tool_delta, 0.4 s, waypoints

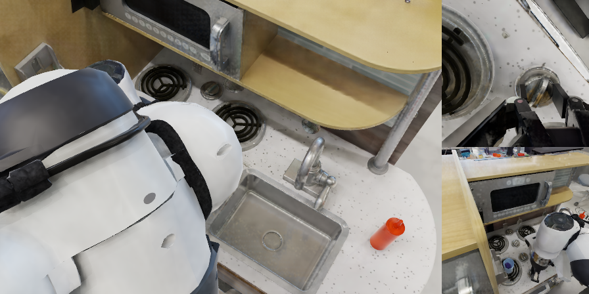R -179 891 454, -1 100 -1, -98 -1 -22, 34. Camera 911, 0 86 51, 100 0 0

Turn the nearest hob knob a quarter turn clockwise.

R500500499501500503466
